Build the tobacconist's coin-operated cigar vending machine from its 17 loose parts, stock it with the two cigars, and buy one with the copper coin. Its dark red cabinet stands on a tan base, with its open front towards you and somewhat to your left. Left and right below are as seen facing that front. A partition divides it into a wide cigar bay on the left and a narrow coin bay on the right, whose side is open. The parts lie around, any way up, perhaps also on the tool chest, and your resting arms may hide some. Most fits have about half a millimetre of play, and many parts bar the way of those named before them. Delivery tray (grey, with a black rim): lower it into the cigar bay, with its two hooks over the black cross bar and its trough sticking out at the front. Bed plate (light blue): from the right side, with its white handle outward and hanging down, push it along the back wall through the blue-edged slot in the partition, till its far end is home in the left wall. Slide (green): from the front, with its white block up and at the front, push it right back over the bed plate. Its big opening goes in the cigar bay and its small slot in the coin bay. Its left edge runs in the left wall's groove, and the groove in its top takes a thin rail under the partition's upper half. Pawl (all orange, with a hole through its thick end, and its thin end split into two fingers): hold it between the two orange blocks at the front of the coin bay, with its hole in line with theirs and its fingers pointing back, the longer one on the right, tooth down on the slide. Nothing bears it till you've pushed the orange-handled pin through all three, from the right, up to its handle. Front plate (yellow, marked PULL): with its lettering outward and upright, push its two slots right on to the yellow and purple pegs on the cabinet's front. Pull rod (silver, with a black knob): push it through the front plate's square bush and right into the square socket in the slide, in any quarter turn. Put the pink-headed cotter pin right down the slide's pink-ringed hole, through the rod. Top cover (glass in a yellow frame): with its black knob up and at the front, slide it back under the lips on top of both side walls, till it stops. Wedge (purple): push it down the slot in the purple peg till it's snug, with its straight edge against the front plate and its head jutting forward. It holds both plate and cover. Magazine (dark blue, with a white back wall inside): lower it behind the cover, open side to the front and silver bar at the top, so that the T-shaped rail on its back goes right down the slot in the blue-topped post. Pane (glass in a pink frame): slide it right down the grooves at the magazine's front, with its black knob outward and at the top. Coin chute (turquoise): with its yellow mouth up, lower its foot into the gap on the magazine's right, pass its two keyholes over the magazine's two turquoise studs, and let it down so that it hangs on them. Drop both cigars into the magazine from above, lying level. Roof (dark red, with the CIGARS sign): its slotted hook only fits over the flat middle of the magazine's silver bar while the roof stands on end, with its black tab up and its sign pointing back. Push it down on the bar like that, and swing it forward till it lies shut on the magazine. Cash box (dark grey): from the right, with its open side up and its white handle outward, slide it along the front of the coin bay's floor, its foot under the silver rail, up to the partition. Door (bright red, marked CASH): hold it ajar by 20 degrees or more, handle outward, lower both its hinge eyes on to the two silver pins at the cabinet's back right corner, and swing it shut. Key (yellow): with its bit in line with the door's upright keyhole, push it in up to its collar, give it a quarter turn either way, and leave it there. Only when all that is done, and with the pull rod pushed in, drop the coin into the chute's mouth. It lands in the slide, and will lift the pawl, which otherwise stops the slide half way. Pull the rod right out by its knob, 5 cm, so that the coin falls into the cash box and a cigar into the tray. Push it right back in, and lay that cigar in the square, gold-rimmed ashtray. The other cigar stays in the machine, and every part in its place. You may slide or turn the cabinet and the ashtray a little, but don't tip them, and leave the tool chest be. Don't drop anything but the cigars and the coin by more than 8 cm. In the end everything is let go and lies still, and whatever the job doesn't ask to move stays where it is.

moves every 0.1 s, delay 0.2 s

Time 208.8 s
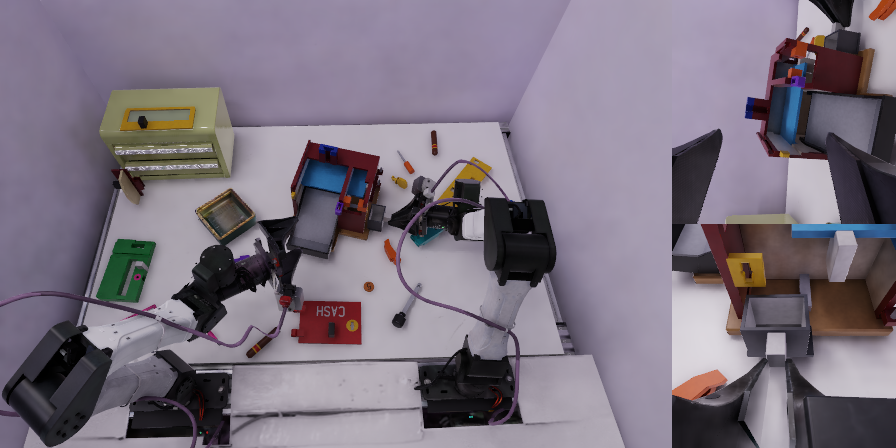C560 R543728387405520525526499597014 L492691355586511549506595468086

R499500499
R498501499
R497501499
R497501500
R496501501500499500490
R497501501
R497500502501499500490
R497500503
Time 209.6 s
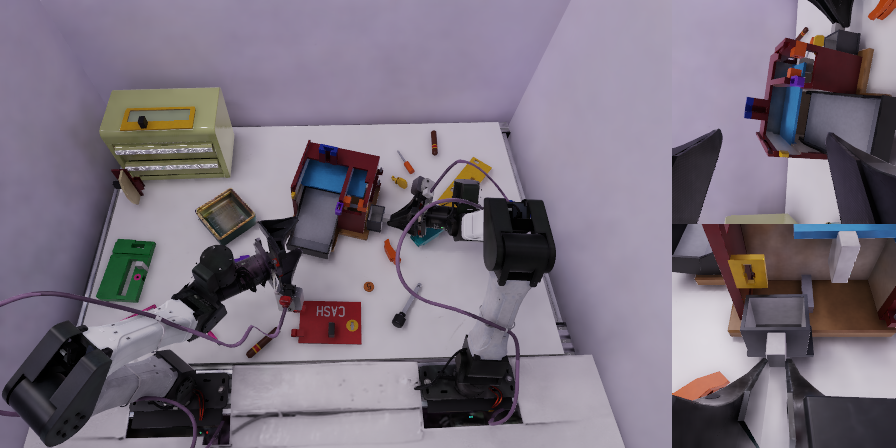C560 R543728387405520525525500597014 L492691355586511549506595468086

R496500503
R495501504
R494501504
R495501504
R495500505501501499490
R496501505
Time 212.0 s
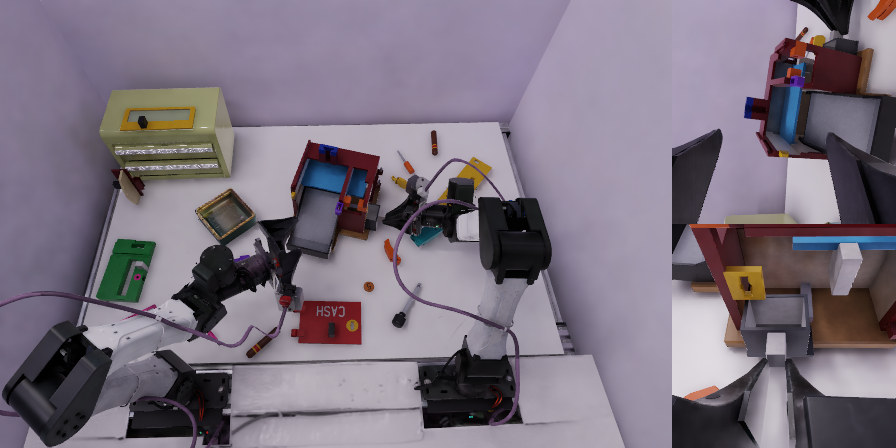C560 R540728388405519525525499597014 L492691355586511549506595468086

R502503494499500504490
R502503494498500503490
R502503494498499503490
R502502494497499502490
R502502494497499502490
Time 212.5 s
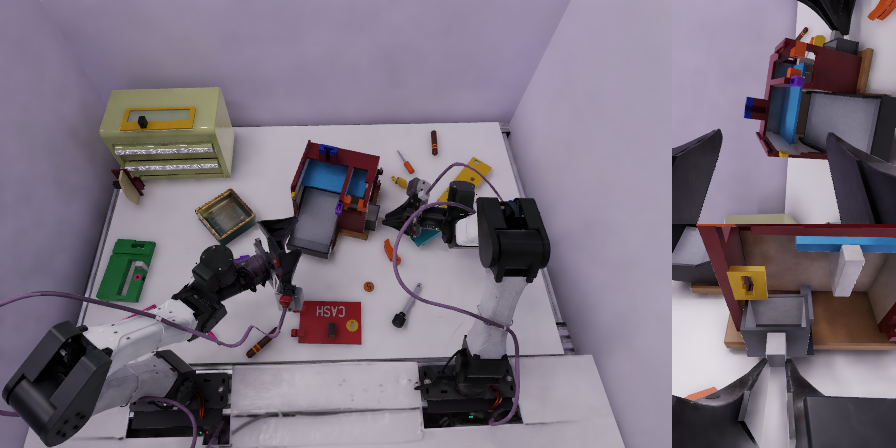C560 R539729388405517526526497596014 L492691355586511549506595468086

R502502494497499502490
R502502495497499501490
R502502495497499501490
R502502496
R501502497
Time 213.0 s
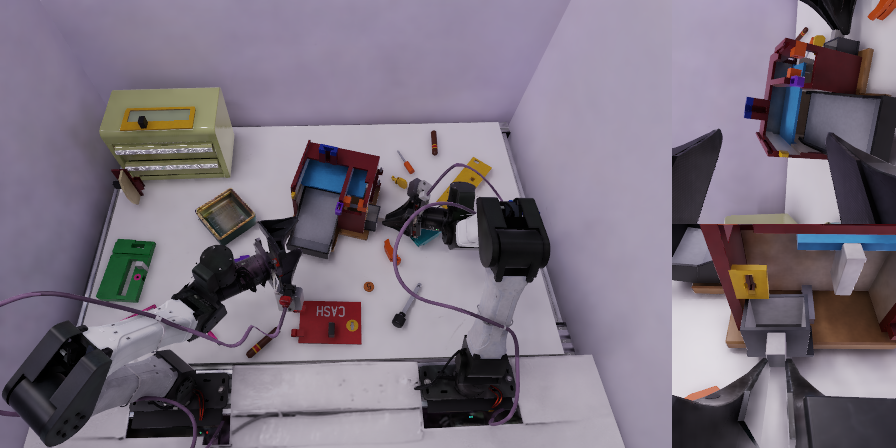C560 R540729387405516526526498597014 L492691355586511549506595468086

R500501498
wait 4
R498502498
R496502498
R496502499500499500490
R495502499
R496503500
R496503500
R495503500499499500490
R494503501
R493502501
R492502501
R491502502
R490502502
R489502503
R488501503
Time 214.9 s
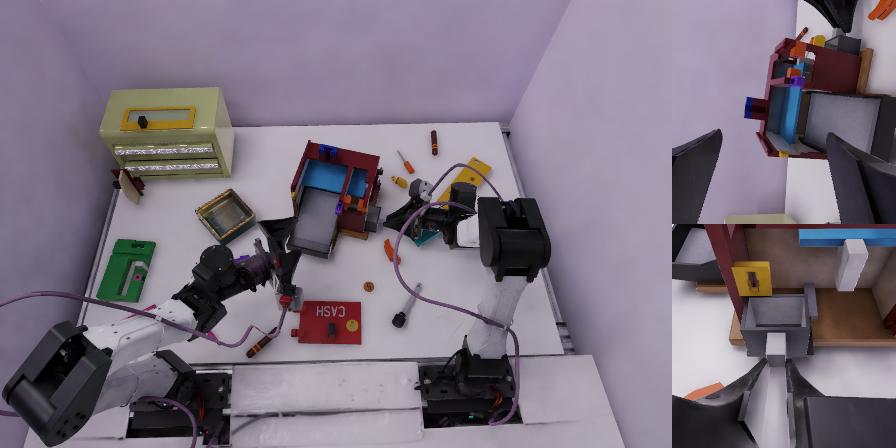C560 R540729387405516525526500597014 L492691355586511549506595468086

R487501503500500499490
R486501504
R487501504
R489501503
R491501503
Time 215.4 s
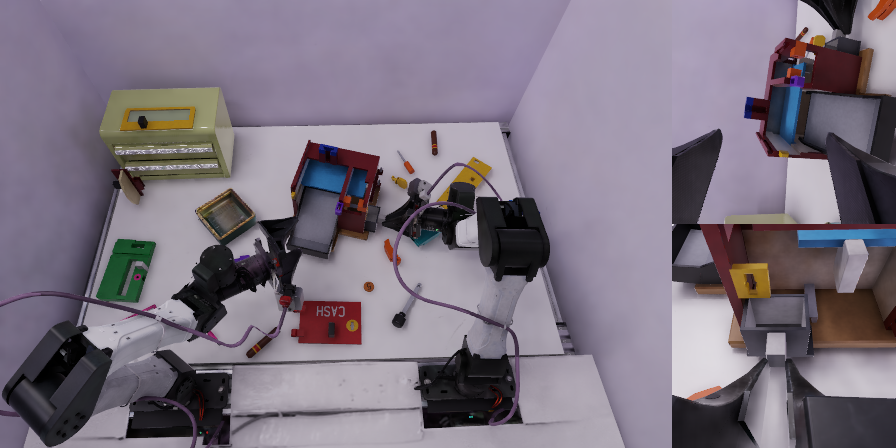C560 R539729387405516526526500597014 L492691355586511549506595468086

R491501503
R491501503
R492500502
R494500501
R497500501
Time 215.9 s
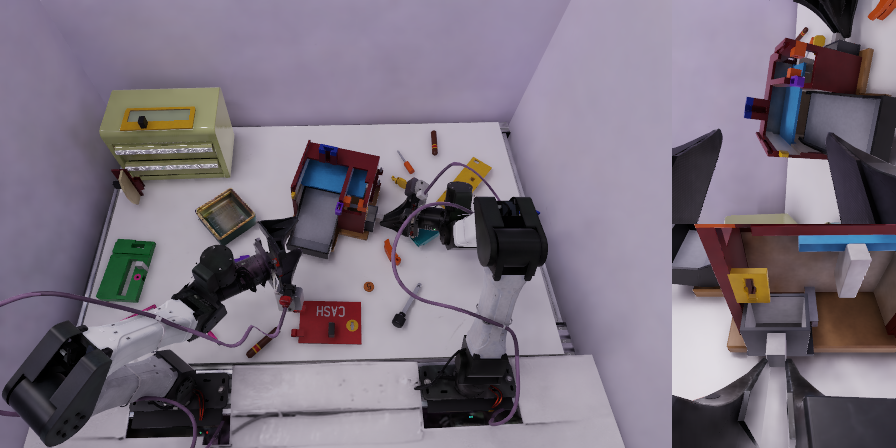C560 R538729387405516525526500597014 L492691355586511549506595468086

hold
hold
hold
hold
R497500501
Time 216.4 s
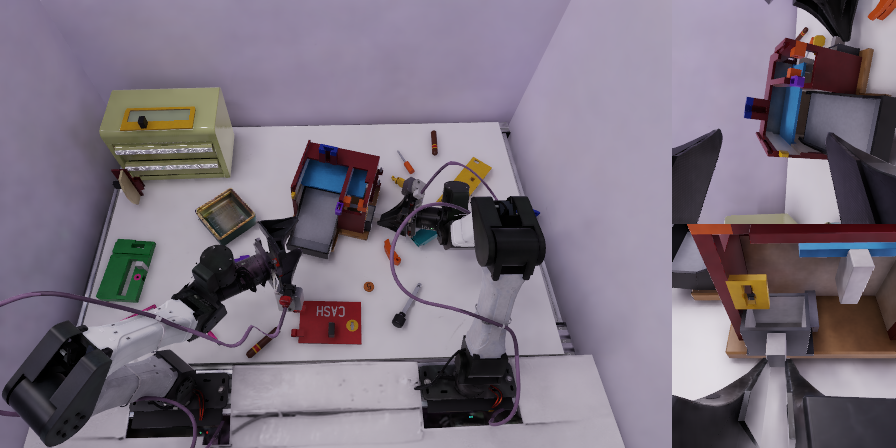C560 R536729388405516525526500597014 L492691355586511549506595468086

R493500502500500501490
R489500503
R487500504
R487500504500500502490
R488500504
R492500503
R492500503
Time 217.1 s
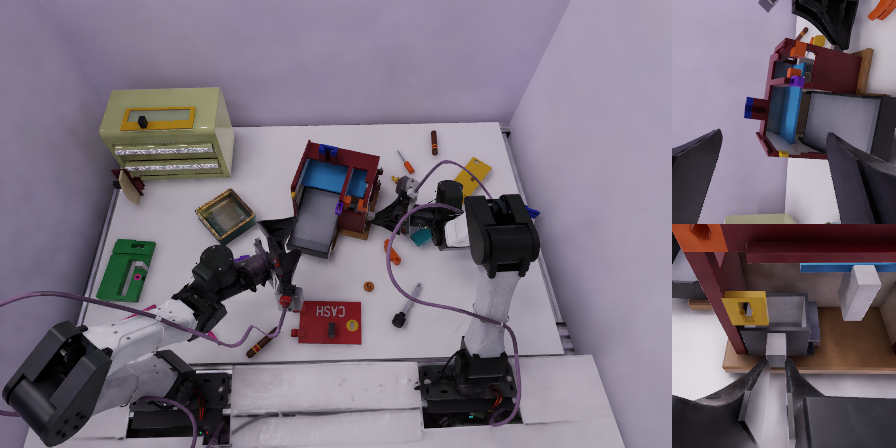C560 R532729389404515525525500597014 L492691355586511549506595468086

R492500503
R492500503501501501490
R493500502
R495500501
R495500501
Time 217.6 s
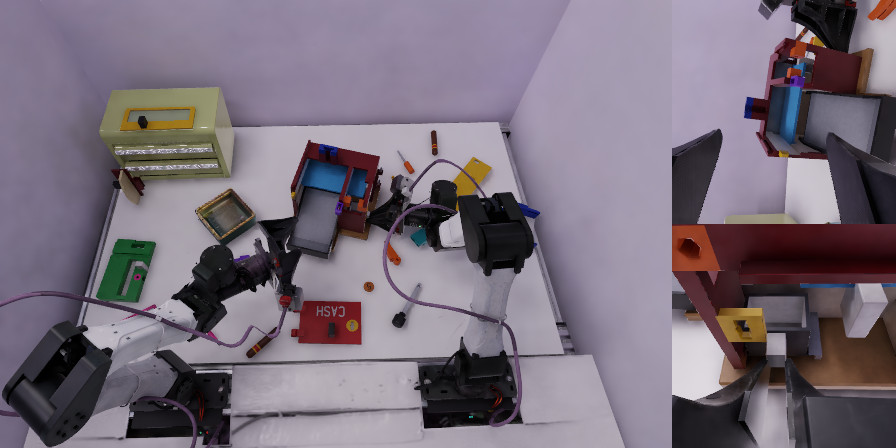C560 R529729390404514525525501597014 L492691355586511549506595468086

R494499501
R493499501
R492499500
R494499500
R497499500
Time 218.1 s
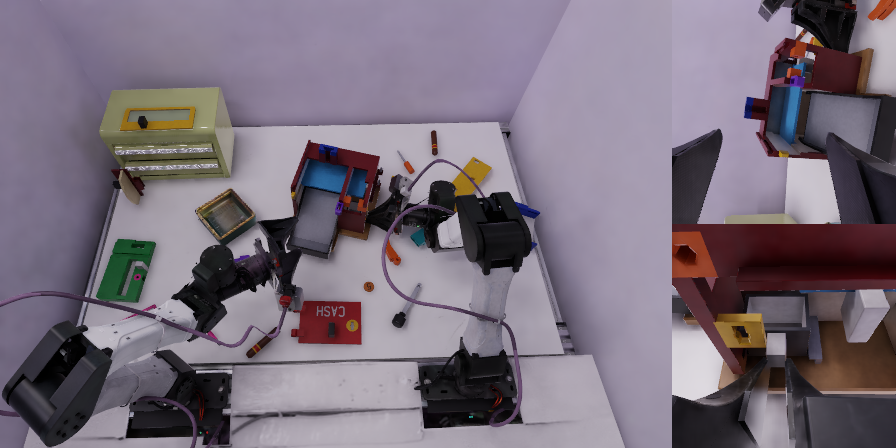C560 R528729390404514525526501597014 L492691355586511549506595468086

R497499500
R497499500
R497499500
R497499500
R497499500
R497499500
R497499500
R497499500
R497499500
R497499500
R497499500
R497499500
R497499500
R499500500
R502500501
R501500501501500500520
R501500501501500500520
R501501501501500500518
R504494504503501500500
R507491506504502500500
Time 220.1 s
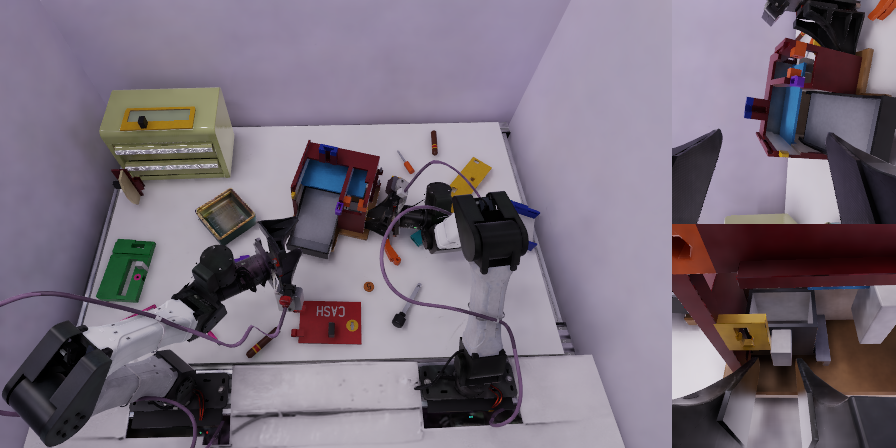C560 R526732389404515524525503597033 L492691355586511549506595468086

R507491506504502500500
R507491506504502500500
R505492505504501500500
R504492505503501500500
R504492504503501500500
R504492504503501501500
R503492504503501501500
R501493503503500501500
R499494501503499501500
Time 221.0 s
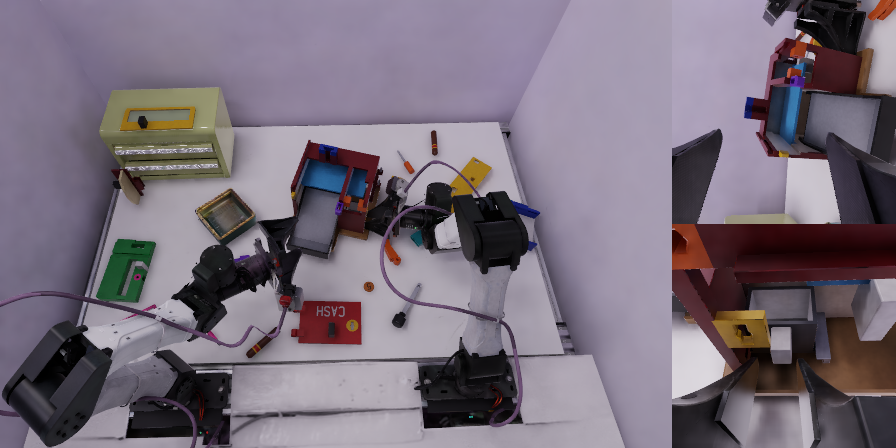C560 R528731390404515525526503597033 L492691355586511549506595468086

R498495501
R498496500
R499498500
hold
hold
